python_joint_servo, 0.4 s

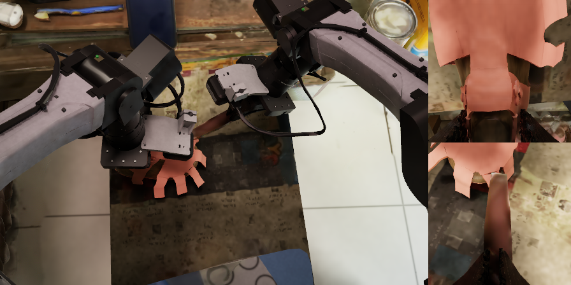R joints 31 124 95 -57 -40 -84, 311 -18 67, -28 58 -77, 90 44 0, 9. L joints -38 101 75 -66 0 52, 240 143 84, -4 3 -100, -100 0 4, 39. Camera 0 -3 860, 31 2 -95, 0 -100 -2
right.servo_j([0.534, 2.170, 1.657, -0.988, -0.693, -1.475])
right.gripper.move(0.009)
left.servo_j([-0.671, 1.756, 1.303, -1.158, -0.002, 0.899])
left.gripper.move(0.039)

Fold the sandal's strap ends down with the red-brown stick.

right.servo_j([0.532, 2.176, 1.654, -0.993, -0.670, -1.475])
right.gripper.move(0.000)
left.servo_j([-0.685, 1.753, 1.318, -1.143, -0.001, 0.854])
left.gripper.move(0.000)
